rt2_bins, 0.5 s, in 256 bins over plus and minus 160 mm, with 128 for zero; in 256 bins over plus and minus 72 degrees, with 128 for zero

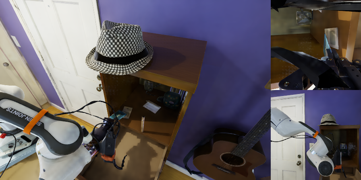R 438 -445 -333, 89 37 -26, -24 -10 -97, 4. Camera 255 -813 202, 50 59 -64, 76 -65 1

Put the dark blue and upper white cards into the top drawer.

0 127 126 128 128 128 128 254
